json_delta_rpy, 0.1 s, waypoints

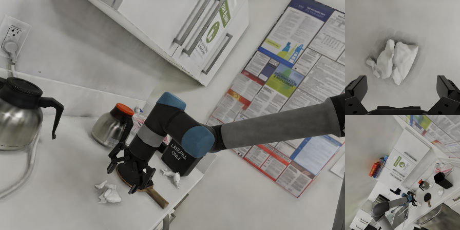R 492 243 77, 0 1 -100, -88 -47 0, 85. Camera 52 648 430, 70 -69 -16, -52 -66 55

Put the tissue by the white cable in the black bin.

{"arm": {"position": {"x": 18.8, "y": -8.5, "z": -10.0}, "rotation": {"roll": -0.2, "pitch": 0.2, "yaw": -26.9}}}
